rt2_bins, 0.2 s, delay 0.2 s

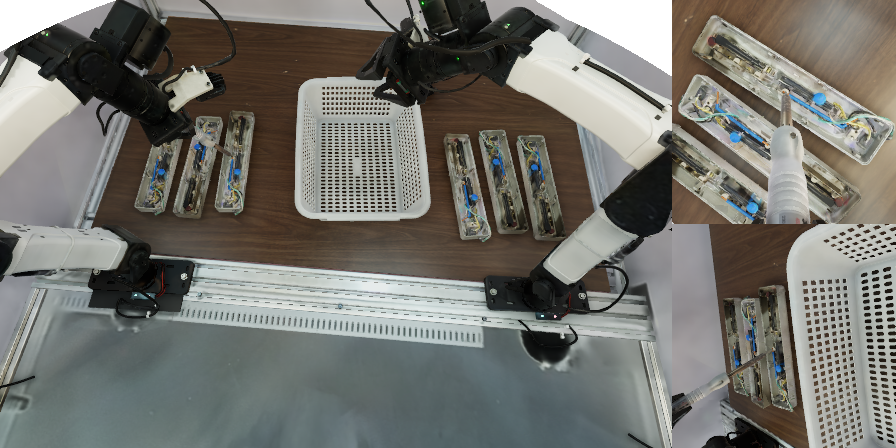R 295 -40 258, 27 68 -68, -9 -68 -72, 44. L 218 285 211, 31 -17 -94, -82 -54 -17, 19. Camera -201 4 776, 40 1 -92, 5 -100 1

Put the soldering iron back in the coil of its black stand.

0 128 124 130 125 138 121 130 127 124 145 116 116 140 255
